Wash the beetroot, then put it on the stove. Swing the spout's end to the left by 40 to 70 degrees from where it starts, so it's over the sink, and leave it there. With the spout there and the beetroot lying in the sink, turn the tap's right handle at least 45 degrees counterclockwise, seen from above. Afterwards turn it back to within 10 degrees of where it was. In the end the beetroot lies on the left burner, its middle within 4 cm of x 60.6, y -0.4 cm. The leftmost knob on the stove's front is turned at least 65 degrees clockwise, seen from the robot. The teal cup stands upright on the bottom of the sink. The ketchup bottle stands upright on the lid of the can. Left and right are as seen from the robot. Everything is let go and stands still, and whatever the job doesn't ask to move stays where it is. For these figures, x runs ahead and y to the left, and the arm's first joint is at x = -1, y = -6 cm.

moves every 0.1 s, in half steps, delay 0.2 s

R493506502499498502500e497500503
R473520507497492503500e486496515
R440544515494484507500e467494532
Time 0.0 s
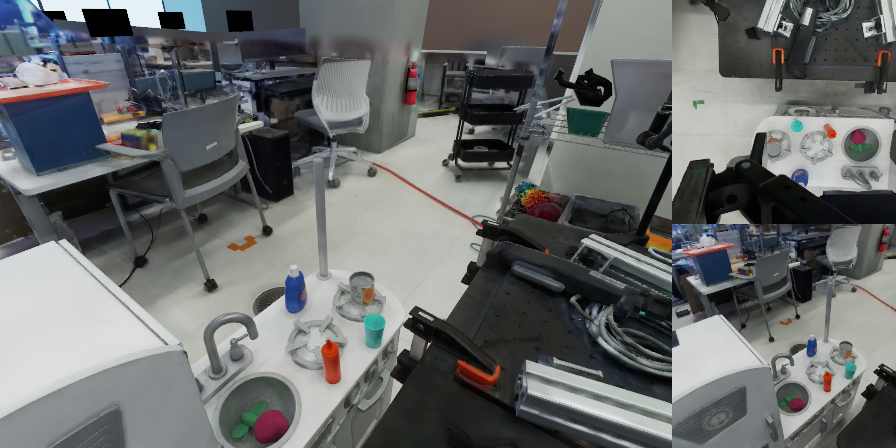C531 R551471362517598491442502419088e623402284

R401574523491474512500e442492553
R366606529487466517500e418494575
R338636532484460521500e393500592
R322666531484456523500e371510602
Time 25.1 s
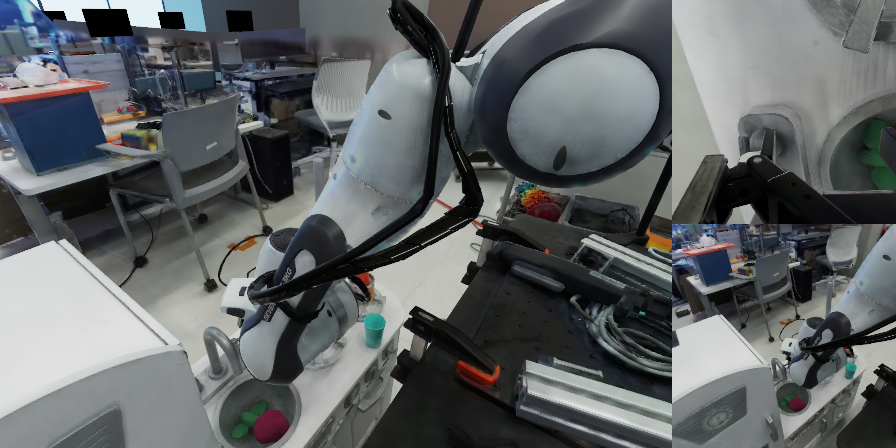C531 R459652366473595514564529429076e542510320

hold
R498496506
R493494511
R492494514500498500500
R492496516502494499500
R495498517504486499500
R499502520507478498500
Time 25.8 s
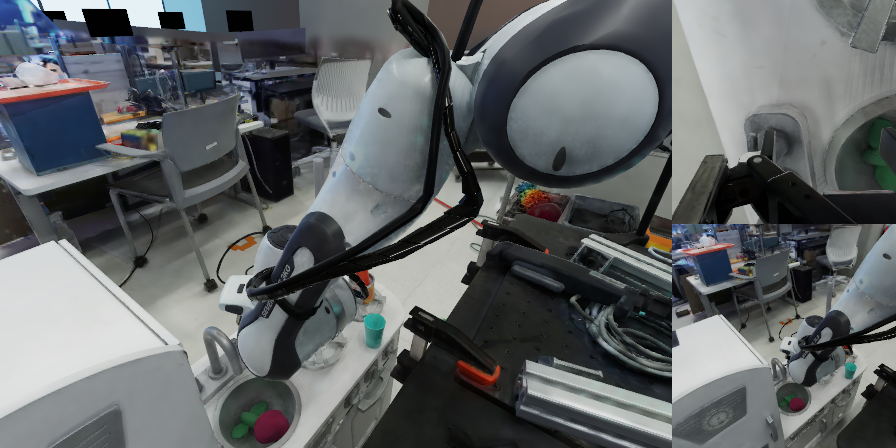C531 R458651367473595514565529429076e542510320

R500504525507468496500
R501504529509462496500
R498504531509460496500
R495504528509460498500
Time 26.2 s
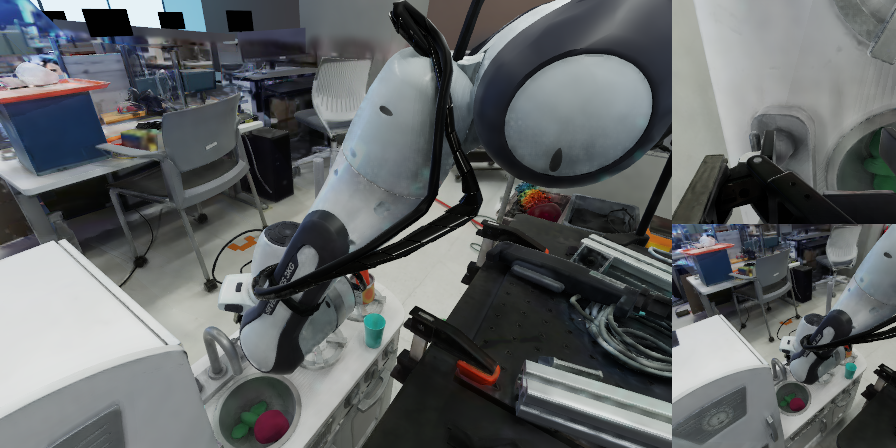C531 R459651370474596514574529439076e543510321

R492504516506468500500
R488502513506470500500
R487502511506470500500
R487502511504470499500
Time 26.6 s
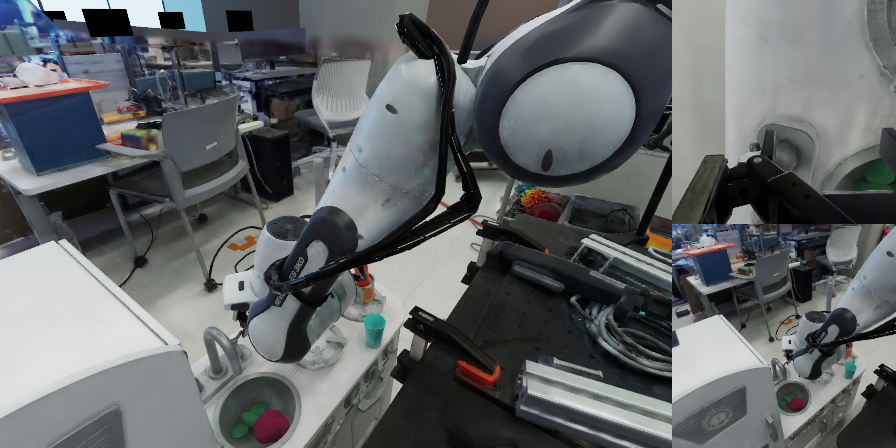C531 R459652374474595515583530454076e545512324

R489502511504472499500
R489502510502478501500
R490502506501484502500
R491502502499490504500
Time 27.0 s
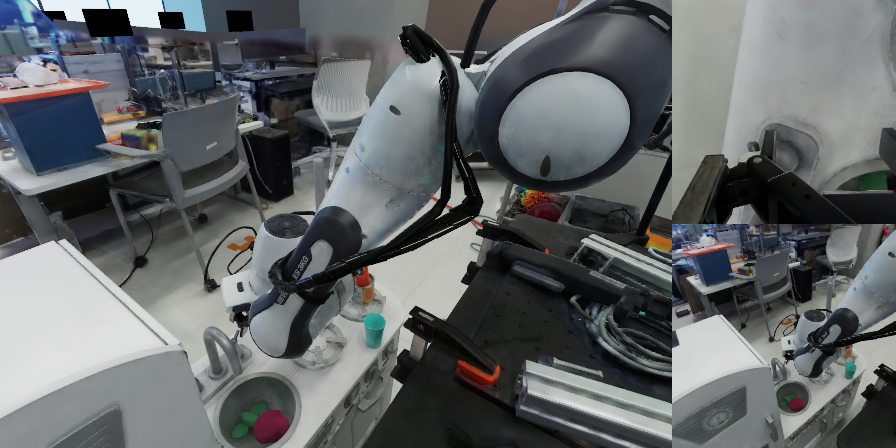C531 R458651376475596515589529466076e546513325

R492502500499492504500
R494502498499494504500
R494502498499496504500
R494500498
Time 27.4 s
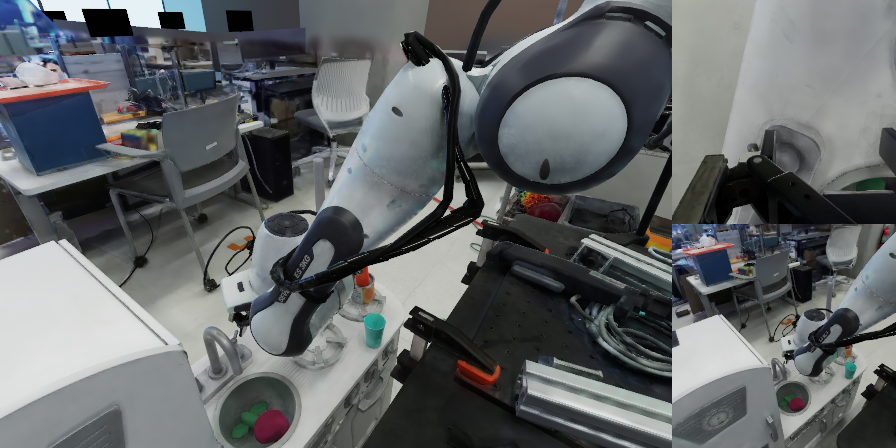C531 R458652376474595515590529469076e546514325

R496500501
hold
hold
hold
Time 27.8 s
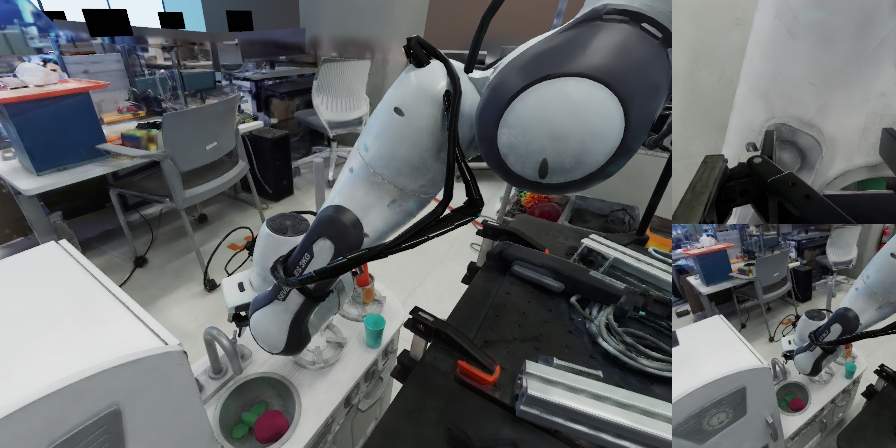C531 R457652376473595514590530469076e547515325

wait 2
R503490497
R507480496
R510472492
R516468488
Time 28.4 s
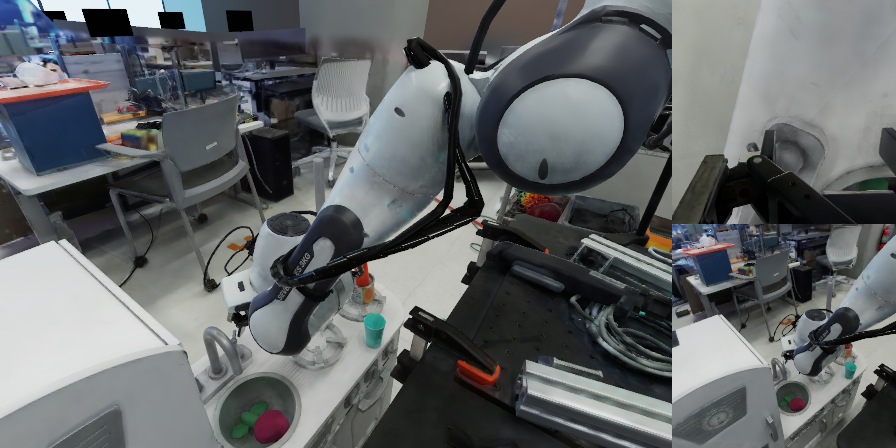C531 R456651376472595514590531470076e547514326

R509466482495504497500
R502468476491506495500
R492472469486510496500
R489476464485514496500
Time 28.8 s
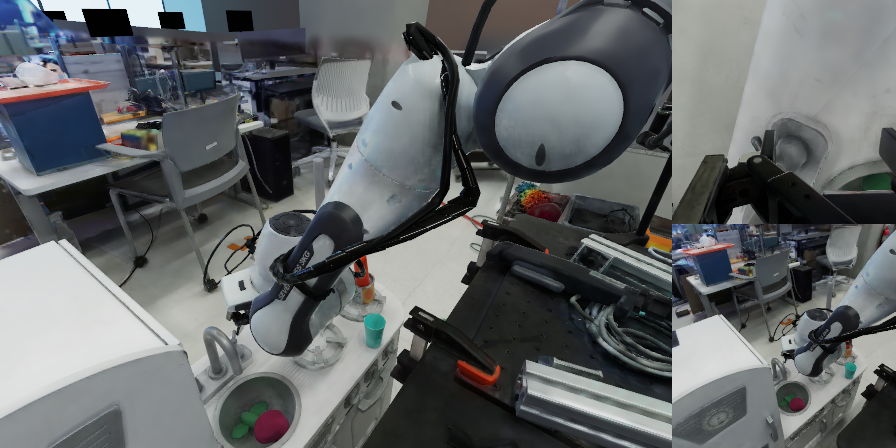C531 R456649375470594514589533469076e546512326

R496482470487514494500
R497486472487514494500
R497488474487514494500
R498490477489512495500
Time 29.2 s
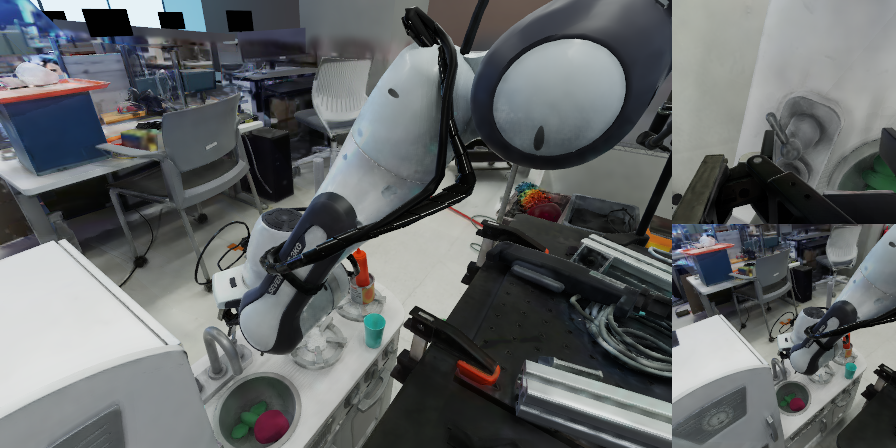C531 R452647372469595511588533465076e545511326

R497496481491510494500
R496500484491510494500
R497500489493508494500
R496506491495508495500
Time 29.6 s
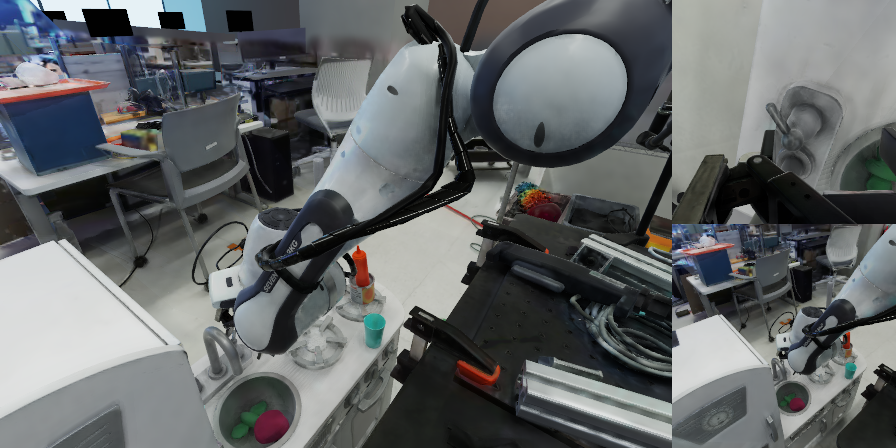C531 R452647370470595509587531462076e545511325

R498514493497506497500
R498516491497506497500
R500518492497506497500
R498516493497506497500
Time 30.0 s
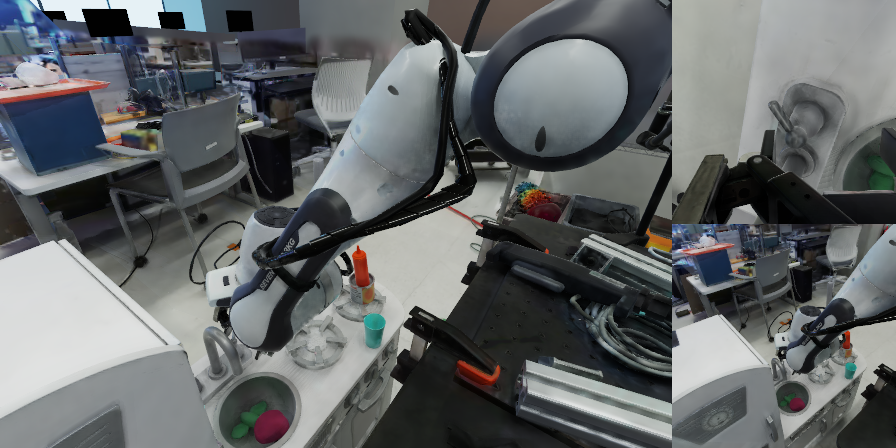C531 R451648370470595509587531461076e545512325

R498512493497506497500
R496508493497506495500
R498504493497506495500
R498502491497506495500
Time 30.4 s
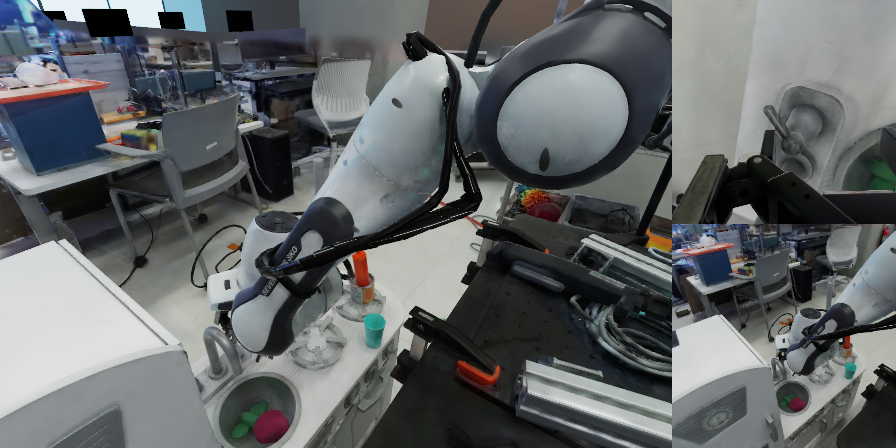C531 R451650370470595508587530461076e546514324

R500502492497506495500
R502502492497506495500
R502502494
hold
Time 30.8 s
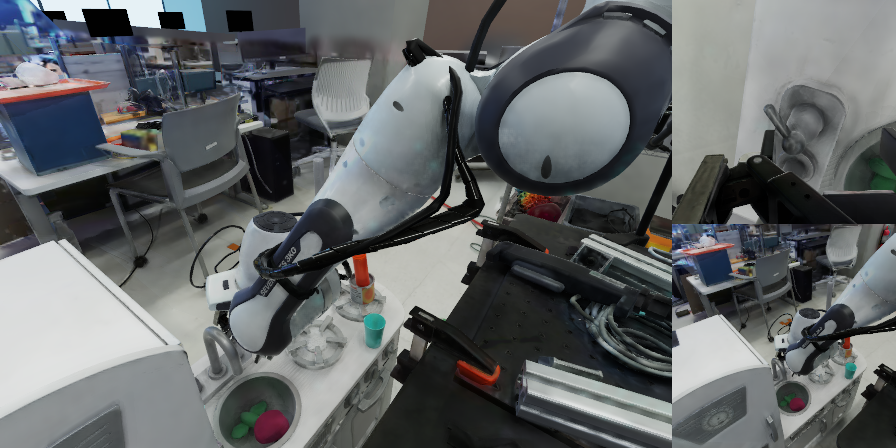C531 R451650369471596508587529459076e546515324

hold
hold
hold
hold
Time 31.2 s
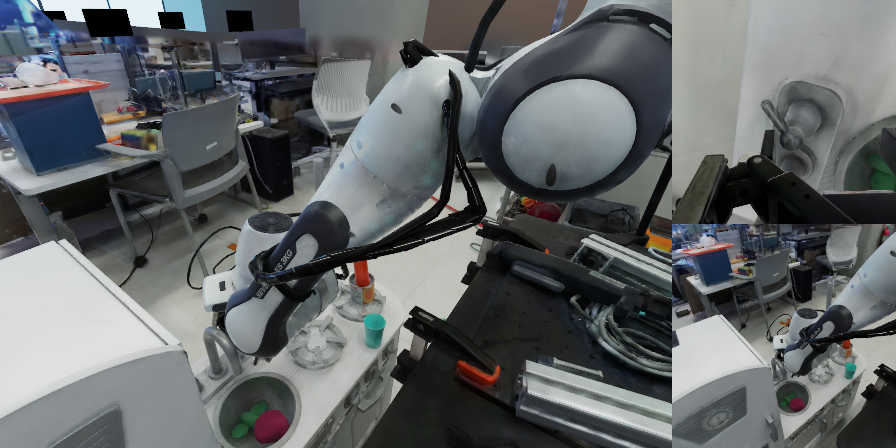C531 R451650369473596508586528458076e546515323

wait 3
R501500504
R502504509
R505504514
R509504519
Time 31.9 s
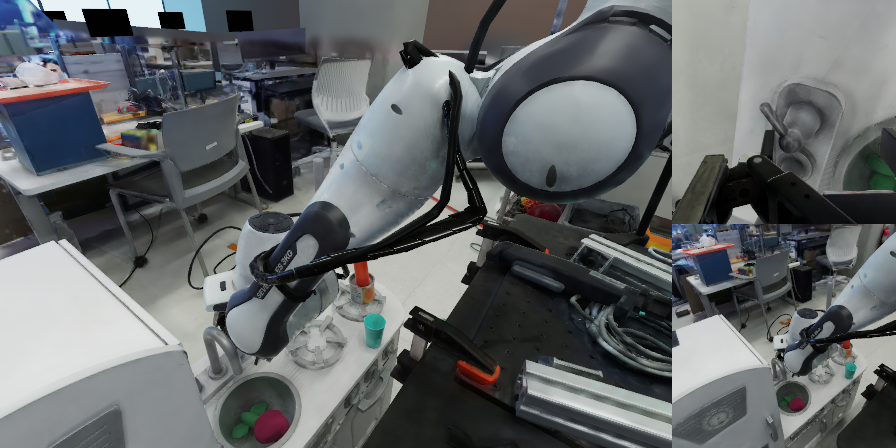C531 R451650369473596508586528458076e546515323

R511504522
R514502524
R513502520501504502500
R514500516501510502500
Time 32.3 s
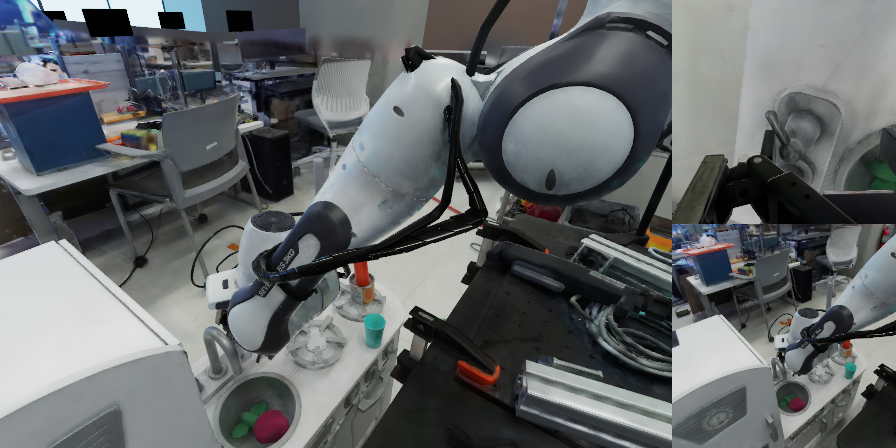C531 R452650371473596508586528457076e547516323

R514500510503516503500
R515500506505522503500
R515500500503524503500
R514498493501526504500
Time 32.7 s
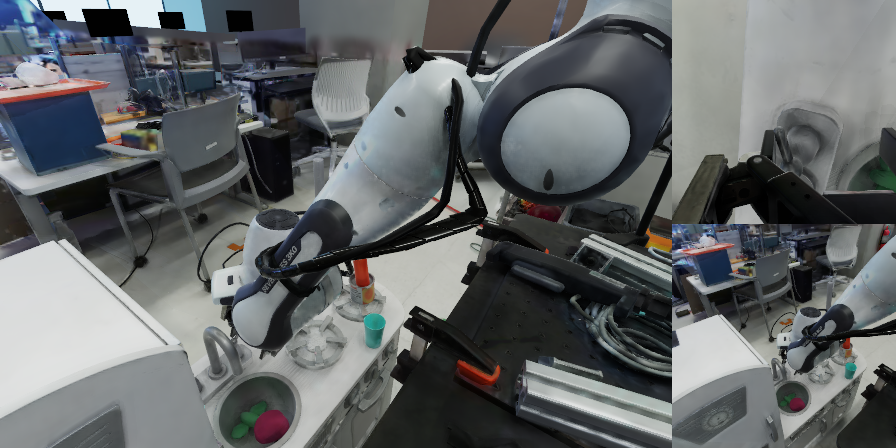C531 R453651373473596510583528452076e547516324

R515496491498526506500
R517494492497526505500
R517492492495524503500
R517490492496522501500
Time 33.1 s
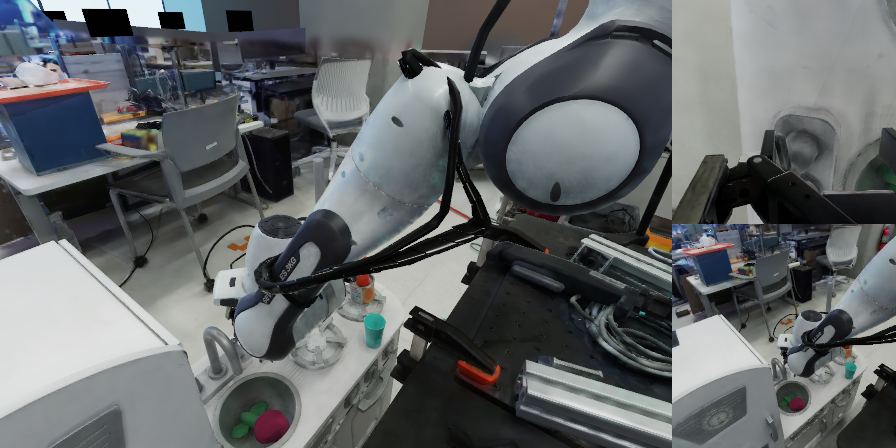C531 R454652373472595512575530440076e546516322

R512486493498516501500
R512486495500512500500
R511486497500506500500
R511486497
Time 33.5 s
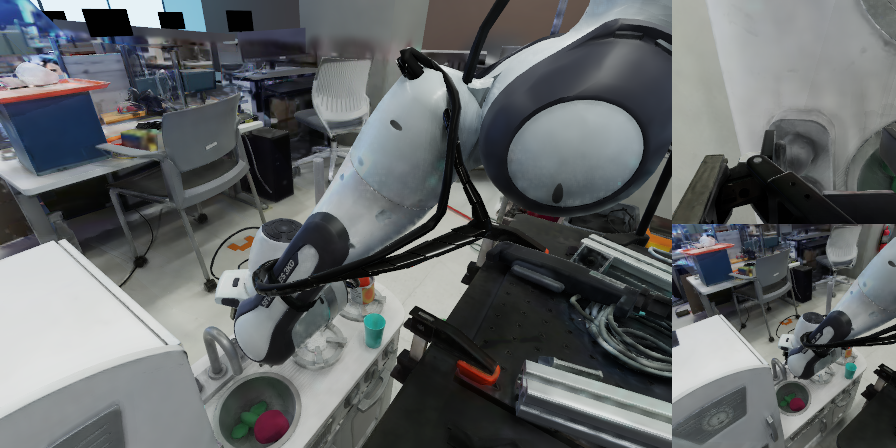C531 R455652372472595512568529433076e545516322

R509486498
R509486498
R512490495
R520500489
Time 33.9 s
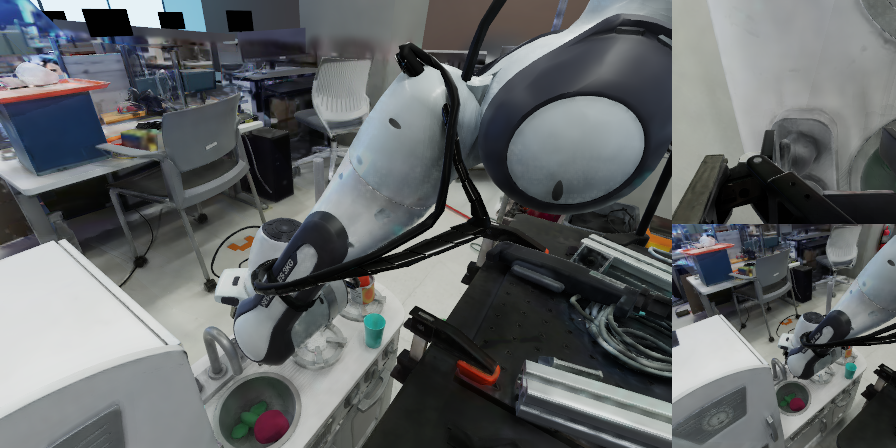C531 R454651373471595514567530432076e545514322

R526512486
R524518486
R517516490
R507510496
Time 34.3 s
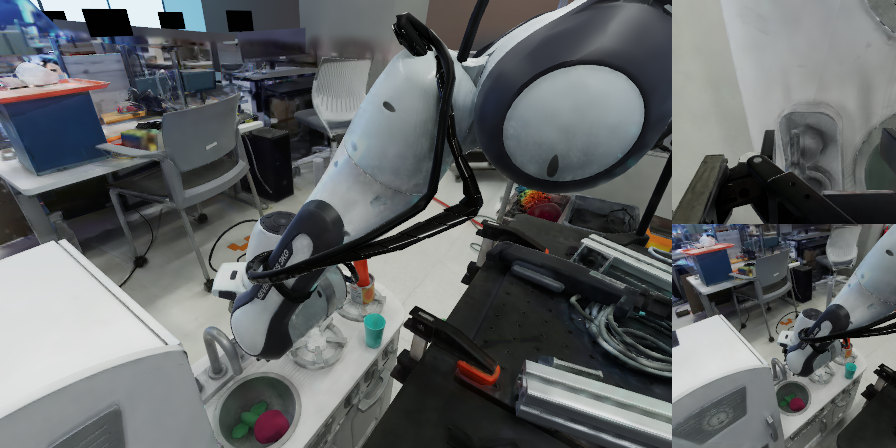C531 R455649372472595514567529432076e544511322

hold
R496500501
R496500501
R496500501
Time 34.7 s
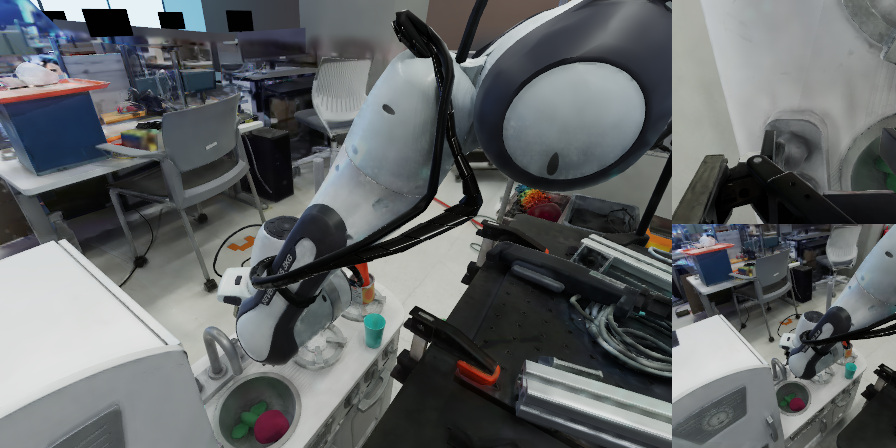C531 R457651371473595513568529432076e543511322

R496500501
R495500503
R497500503
R497500503
R497502503
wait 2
R501504502
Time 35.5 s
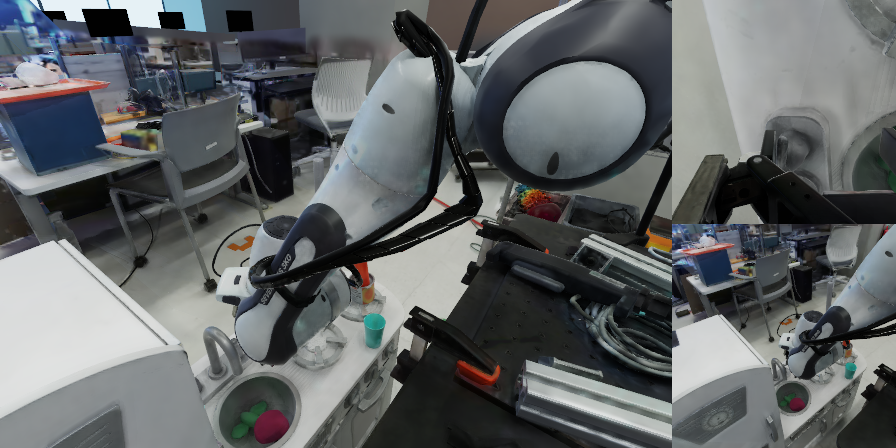C531 R456650371472595513567529432076e543511322

R502504501
R502504501
R501504498
R501504498
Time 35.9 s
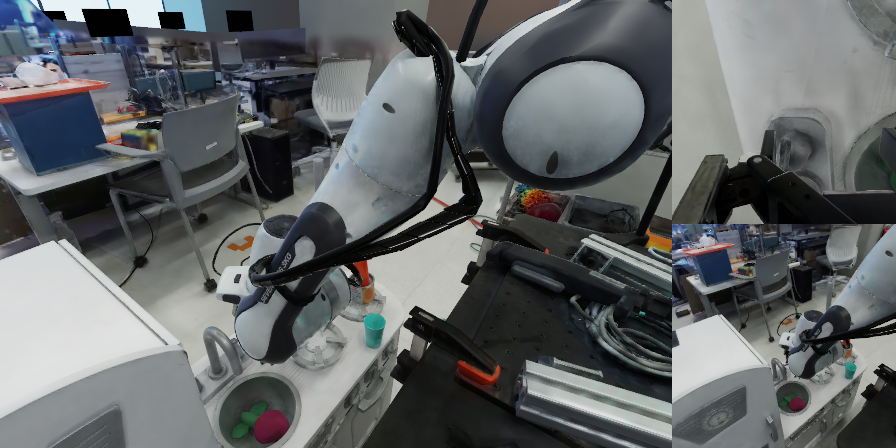C531 R456650372472595513567529432076e544511322

R501504498
hold
hold
hold
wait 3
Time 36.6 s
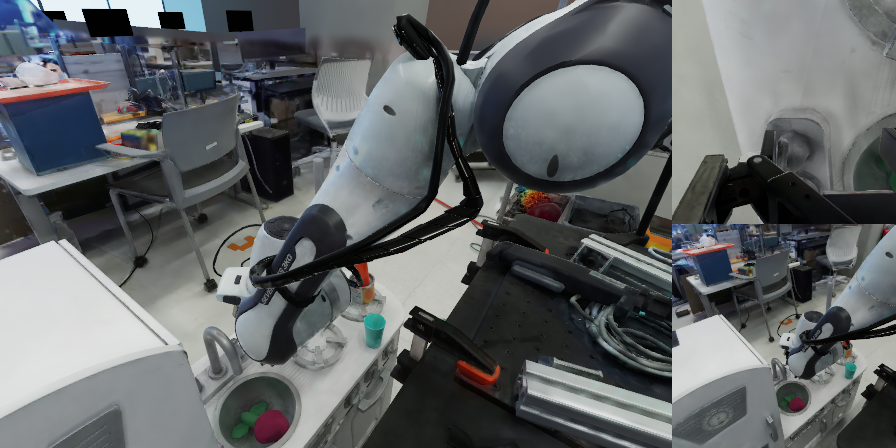C531 R456651371472595513567529432076e544512322

R502486501
R503472503
R511450499
R516430494
R524426486498506499500
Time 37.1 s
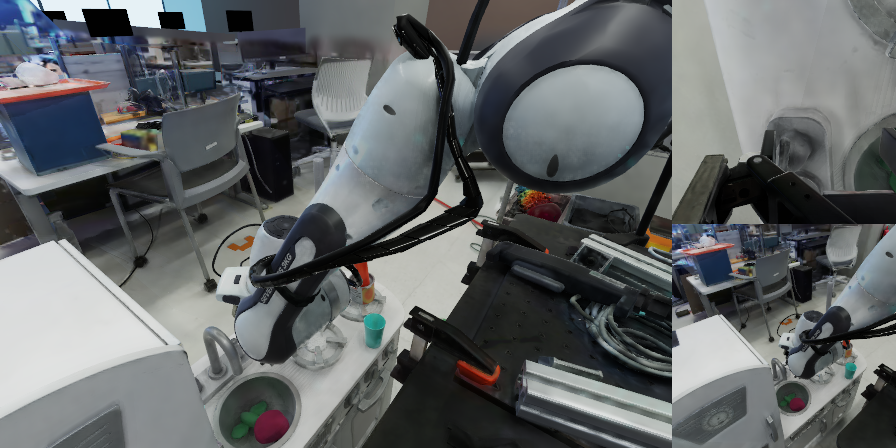C531 R456650372472595513568529432076e543510322

R531428475497512497500
R537446462491522495500
R540460453486530496500
R544474437483546495500
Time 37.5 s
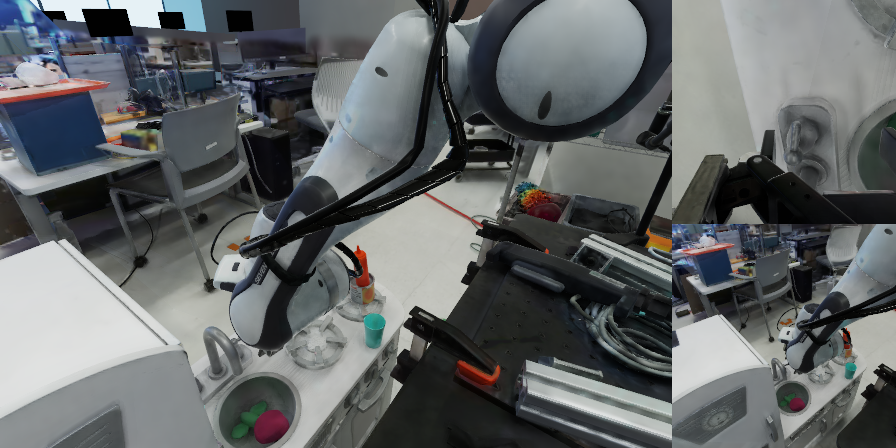C531 R456643371472595512565528429076e541502323

R545484425479558494500
R548488413475570493500
R549488408471576492500
R550488414471574492500
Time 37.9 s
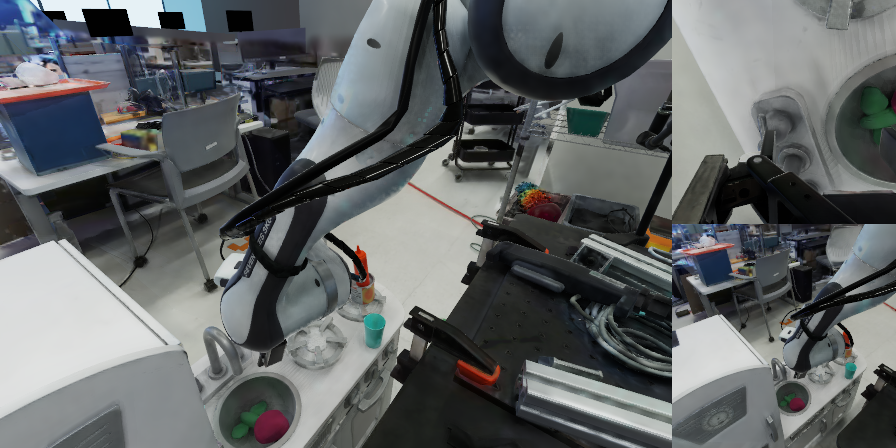C531 R460643362475597507545518413076e539496320

R550484420471572492500
R547482432475564493500
R545482440477558492500
R540480451481548493500
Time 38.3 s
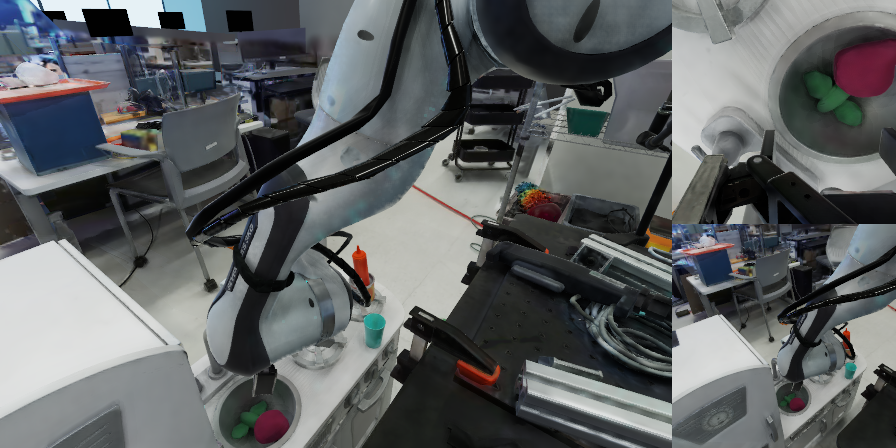C531 R464645349478597501513504401076e537493316

R536480458484542492500
R531478469489532493500
R529478477493524494500
R525478484495516495500
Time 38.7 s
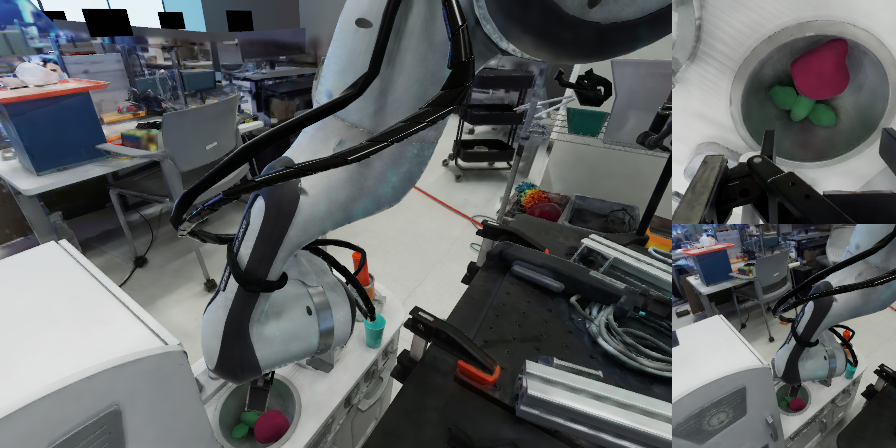C531 R467645343479598496492495400076e536491315

R523478492497510495500
R522478495499508496500
R521478497499508496500
R521478497499506496500
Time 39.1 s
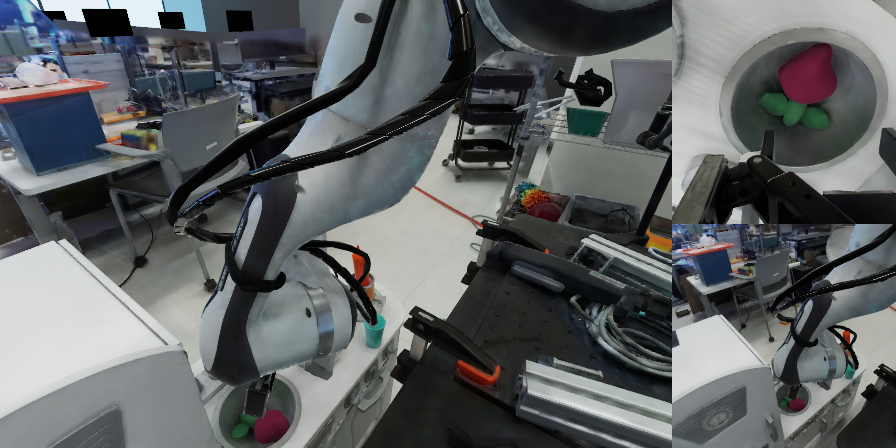C531 R467645342479598496489493401076e536490314

R521480497499504496500
R522488495
R522498495
R517504498
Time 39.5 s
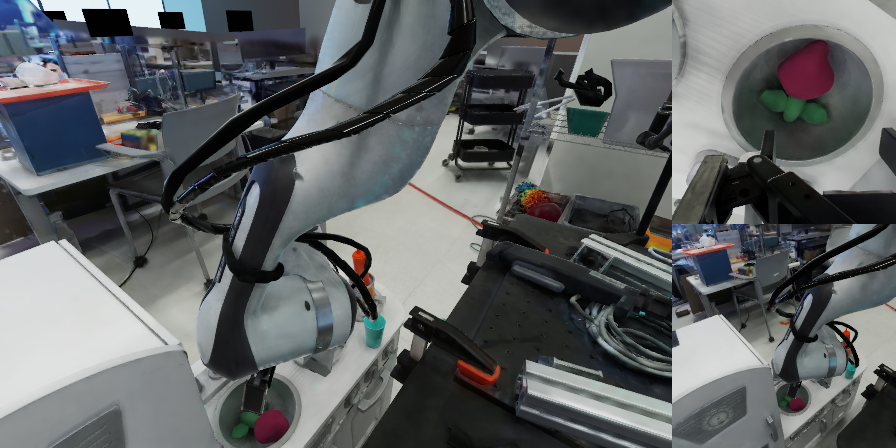C531 R468642341479598495486492401076e536488315

R510508501
R501506502
R497504505
R495504505
